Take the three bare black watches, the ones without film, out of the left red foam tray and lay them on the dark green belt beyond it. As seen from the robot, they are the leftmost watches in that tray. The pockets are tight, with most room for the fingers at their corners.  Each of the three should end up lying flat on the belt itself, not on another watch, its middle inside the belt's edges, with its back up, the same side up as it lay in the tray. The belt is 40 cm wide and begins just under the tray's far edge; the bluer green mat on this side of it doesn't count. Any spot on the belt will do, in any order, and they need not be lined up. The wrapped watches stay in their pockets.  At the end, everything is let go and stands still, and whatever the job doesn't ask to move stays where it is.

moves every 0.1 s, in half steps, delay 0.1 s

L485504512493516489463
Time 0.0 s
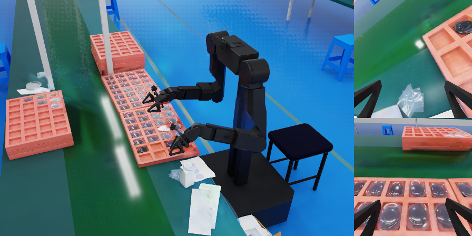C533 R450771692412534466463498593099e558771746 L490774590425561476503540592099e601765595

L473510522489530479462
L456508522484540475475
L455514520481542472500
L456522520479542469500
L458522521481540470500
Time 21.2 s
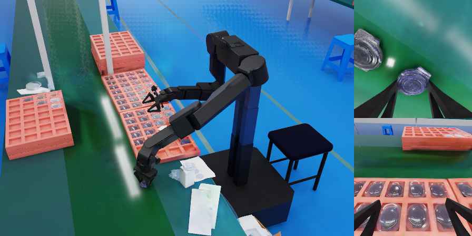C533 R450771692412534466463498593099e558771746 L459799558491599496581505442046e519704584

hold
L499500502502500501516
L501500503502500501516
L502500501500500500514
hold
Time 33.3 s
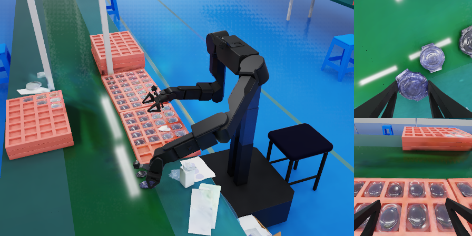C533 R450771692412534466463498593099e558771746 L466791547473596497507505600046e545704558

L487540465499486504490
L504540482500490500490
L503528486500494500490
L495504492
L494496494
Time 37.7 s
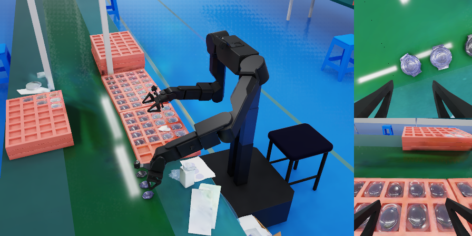C533 R450771692412534466463498593099e558771746 L468785544471596495500506600061e549701554

hold
hold
hold
hold
hold
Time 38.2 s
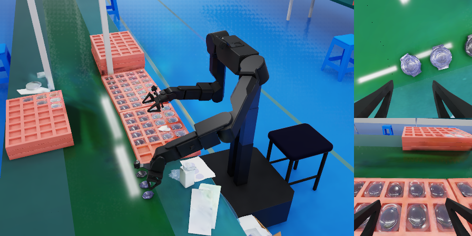C533 R450771692412534466463498593099e558771746 L468785544471596495500506600061e549701554

hold
hold
hold
hold
hold
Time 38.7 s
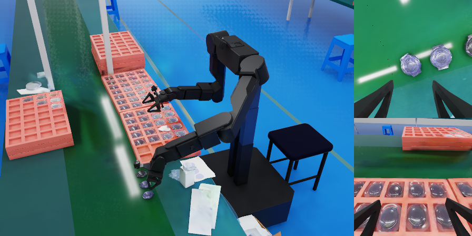C533 R450771692412534466463498593099e558771746 L468785544471596495500506600061e549701554

done
